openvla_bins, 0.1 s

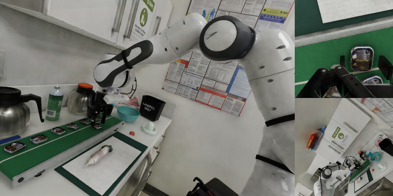R -251 127 733, -27 94 22, -54 4 -84, 59. Camera 432, 29 -93 -23

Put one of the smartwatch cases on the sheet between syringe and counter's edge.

127 130 129 128 128 128 171
